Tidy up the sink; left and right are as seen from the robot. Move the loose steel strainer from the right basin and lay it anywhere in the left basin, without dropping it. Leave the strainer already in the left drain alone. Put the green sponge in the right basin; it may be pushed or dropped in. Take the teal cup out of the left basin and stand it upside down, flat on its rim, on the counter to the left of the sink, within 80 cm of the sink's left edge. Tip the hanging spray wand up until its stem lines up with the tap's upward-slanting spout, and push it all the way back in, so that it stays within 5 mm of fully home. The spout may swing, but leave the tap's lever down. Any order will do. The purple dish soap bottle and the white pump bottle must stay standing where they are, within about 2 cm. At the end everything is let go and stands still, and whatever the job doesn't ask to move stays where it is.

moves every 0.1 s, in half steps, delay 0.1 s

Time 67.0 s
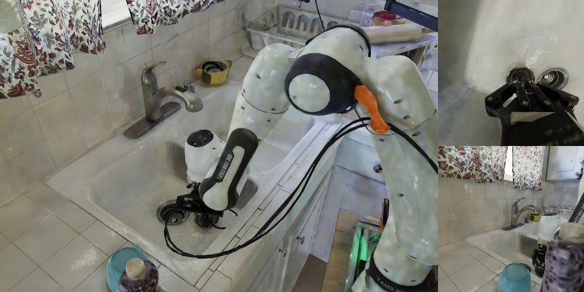C539 R491725438502600509401501516011e550570394

R504520498
R504520498502502499516
R504520498502502499516
R505518498502502499516
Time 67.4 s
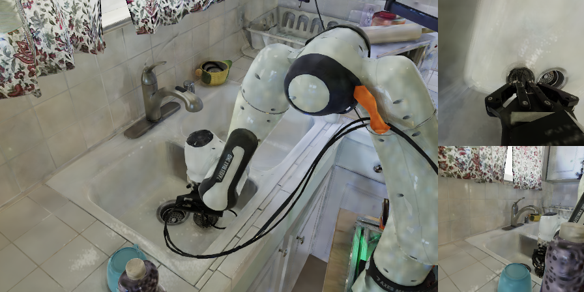C539 R491725438502600509401501516015e550571394

R504514498503502501508
R500506500
hold
R500494500
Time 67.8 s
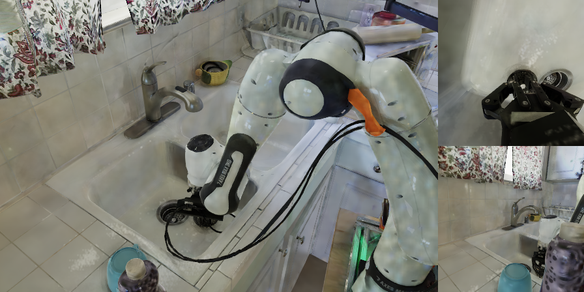C539 R491728438502599510401501516027e548573395

R502494499
R502494499
R504494498
R504496498
R504496498
R503496497
R503496497
R503496497
R503496497
R503496497
R501496497
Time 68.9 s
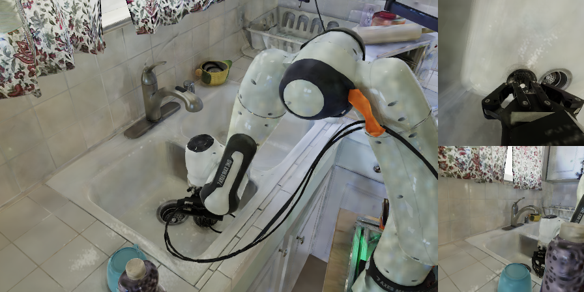C539 R491728438502599510401500517027e548572394

hold
hold
hold
hold
